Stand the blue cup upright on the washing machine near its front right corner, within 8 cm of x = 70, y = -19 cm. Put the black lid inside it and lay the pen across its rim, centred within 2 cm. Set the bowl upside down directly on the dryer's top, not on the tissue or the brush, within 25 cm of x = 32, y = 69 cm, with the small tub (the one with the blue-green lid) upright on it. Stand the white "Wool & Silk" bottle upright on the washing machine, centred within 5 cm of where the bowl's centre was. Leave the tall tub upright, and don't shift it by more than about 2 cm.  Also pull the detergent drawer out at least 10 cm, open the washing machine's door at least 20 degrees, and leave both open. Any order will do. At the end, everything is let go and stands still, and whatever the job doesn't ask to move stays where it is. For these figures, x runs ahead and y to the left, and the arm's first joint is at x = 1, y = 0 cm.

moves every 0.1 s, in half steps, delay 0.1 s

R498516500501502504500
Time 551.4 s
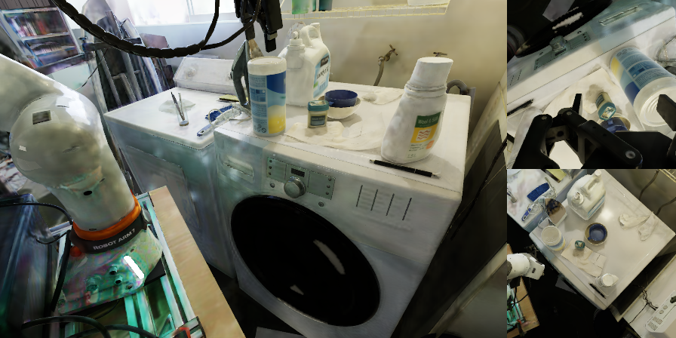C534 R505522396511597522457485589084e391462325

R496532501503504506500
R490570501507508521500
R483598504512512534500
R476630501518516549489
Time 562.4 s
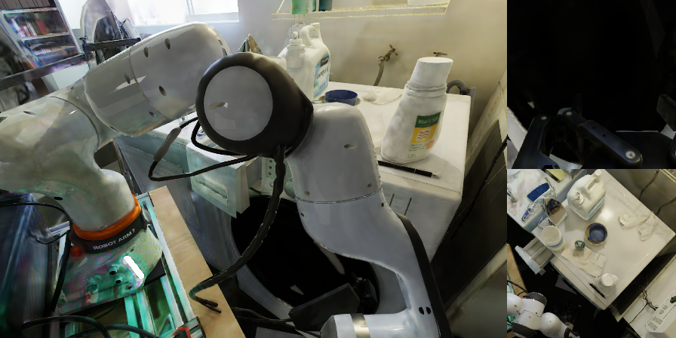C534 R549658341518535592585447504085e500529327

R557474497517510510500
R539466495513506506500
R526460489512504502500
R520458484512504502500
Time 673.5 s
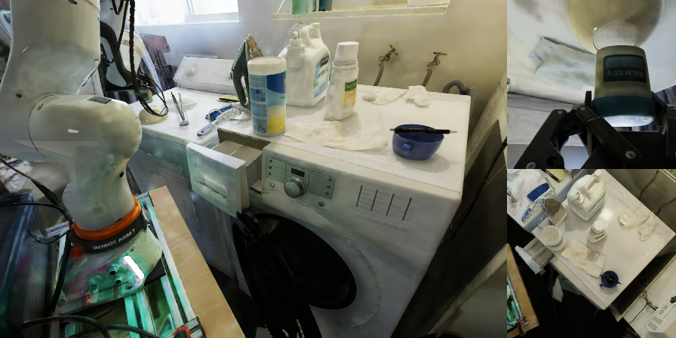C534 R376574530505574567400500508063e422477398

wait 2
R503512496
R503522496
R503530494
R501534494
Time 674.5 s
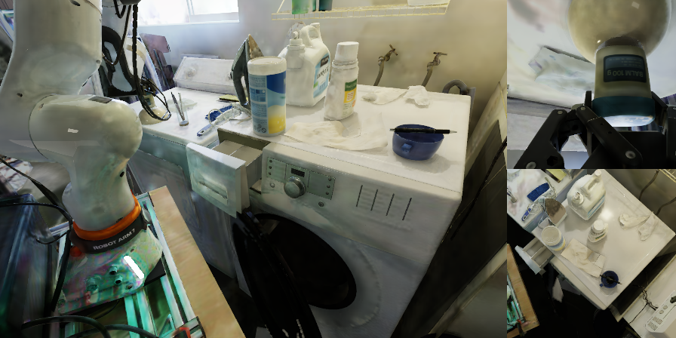C534 R377580530505575566400501507063e422479400

hold
hold
R500500500502502502522
R500500500502502502522
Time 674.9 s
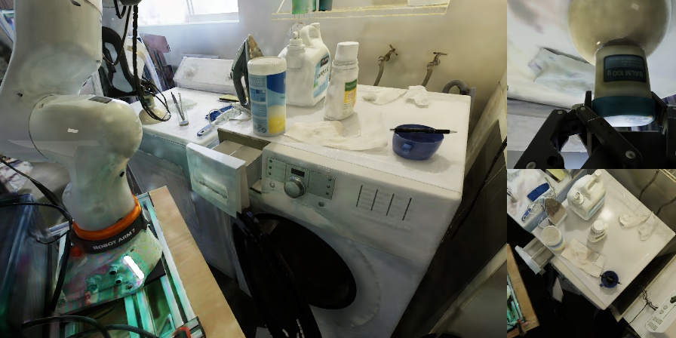C534 R377580530505575566400501507063e422479400

R500500500500502502522
R500500500500502502515
R500502498500502500507
R500504498
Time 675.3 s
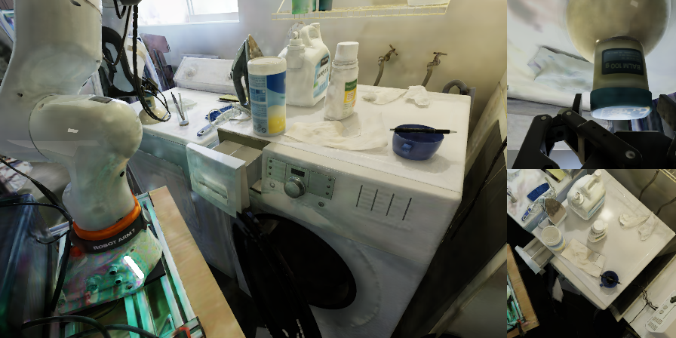C534 R377580530505574567400500508084e422479400

R500504498
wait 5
R500490488
R499478478
R498464466
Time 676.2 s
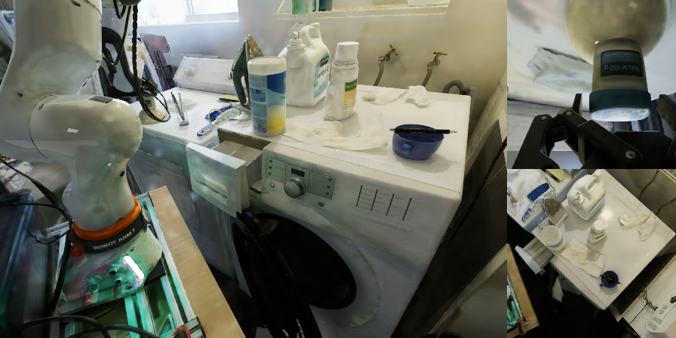C534 R376580530505574567400500508084e422479399

R500454456
R500450439
R502452426
R504464406
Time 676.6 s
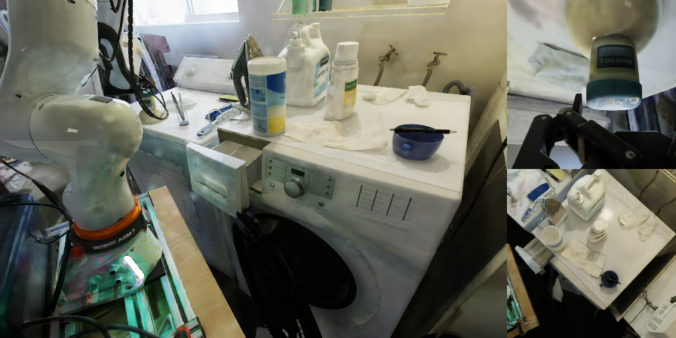C534 R375575526505573568400501507084e421475395

R507476388
R508484380
R508488376
R510488394
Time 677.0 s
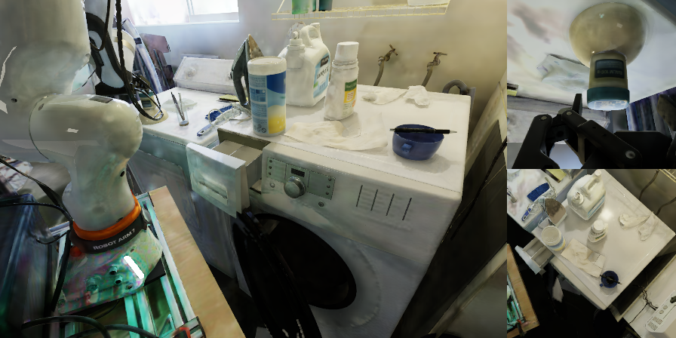C534 R374573513505574567400500508084e419469387

R511488413
R512488441
R509488461
R507490477
